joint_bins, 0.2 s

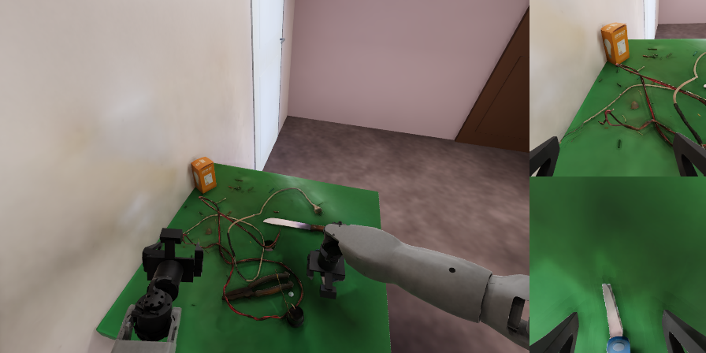R joints -52 -35 82 76 43 33 64, 585 -132 16, 1 1 -100, 16 99 1, 65. L joints -14 8 2 -119 0 34 -2, 554 275 231, 94 8 -32, 3 -99 -15, 89. Torso joints -240. Base. Camera 155 58 805, 76 -1 -65, 0 -100 0

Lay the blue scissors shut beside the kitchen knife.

129 126 128 133 128 126 129 187 128 128 128 128 128 128 128 252 128 128 128 128
